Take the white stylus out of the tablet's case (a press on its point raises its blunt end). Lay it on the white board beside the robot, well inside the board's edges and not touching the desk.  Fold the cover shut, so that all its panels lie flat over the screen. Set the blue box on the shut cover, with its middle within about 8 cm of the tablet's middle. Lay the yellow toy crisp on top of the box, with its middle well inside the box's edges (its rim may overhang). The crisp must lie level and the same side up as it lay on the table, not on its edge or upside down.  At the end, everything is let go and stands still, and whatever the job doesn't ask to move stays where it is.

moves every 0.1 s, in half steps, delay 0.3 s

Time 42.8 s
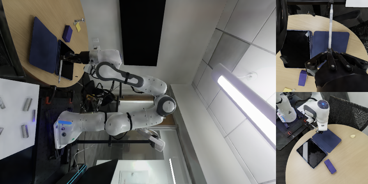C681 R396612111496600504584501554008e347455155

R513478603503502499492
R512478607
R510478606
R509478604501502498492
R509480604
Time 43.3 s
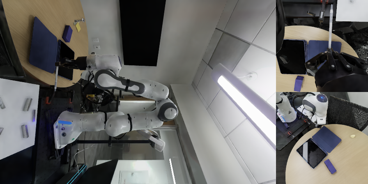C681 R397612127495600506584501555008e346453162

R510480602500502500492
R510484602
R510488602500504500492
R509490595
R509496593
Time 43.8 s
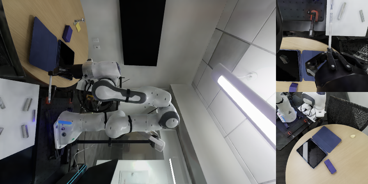C681 R397612146494600508583501556008e345451170

R509502593
R508504581
R509510584
R510516587
R512518578
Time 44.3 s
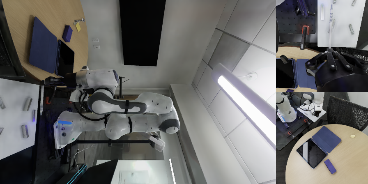C681 R398613162493599508583501556008e345451175

R511522576
R511522567
R510522560
R509518551
R510520536
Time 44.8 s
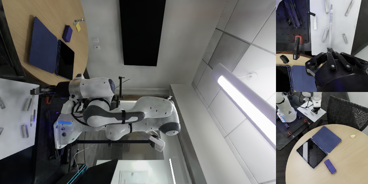C681 R398616175494600507583501555008e349452177

R510522525
R510522516
R510518511
R511516510
R514516509
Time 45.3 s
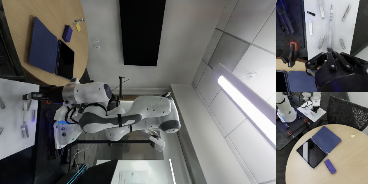C681 R398620180495600507584501555008e355454175

R515518509
R515518509
R515512509
R515508509
R516504508
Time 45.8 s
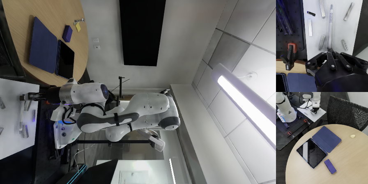C681 R397623180495600507584501555008e359456173

R516500508
R514500507
R514498507
R511498505
R507500503
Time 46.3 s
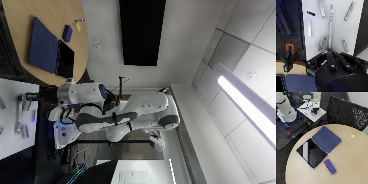C681 R398625180494600508584501554008e361457173

hold
hold
hold
hold
hold
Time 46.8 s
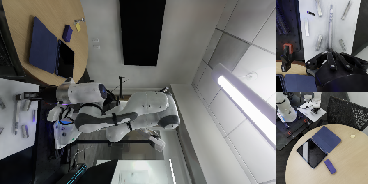C681 R400624181495600507584500554008e362457173

hold
R498498499502498501520
R498498499502498501520
R500498500502498501519
R500498500500498500510
hold
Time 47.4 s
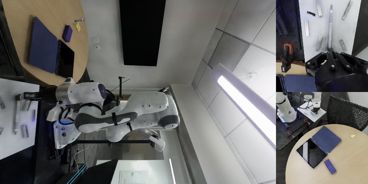C681 R399625181495600508584500554013e362457173

hold
hold
hold
hold
hold
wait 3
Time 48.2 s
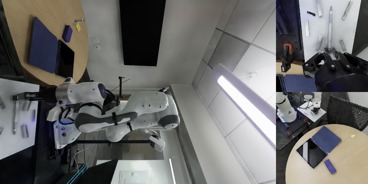C681 R399625181494600508584500554028e361457173

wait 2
R499482497
R499466497
R502436492
R503410479497502501500
R509424447490502507511
R518446420483502512511
R524470403479502517507
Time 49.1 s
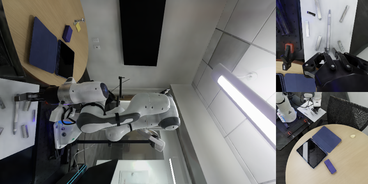C681 R400619182493599510583501555028e356455174

R521490428485506513500
R527504433489508515513
R531512433490508517514
R538516425489508519511
R535520444493508514500
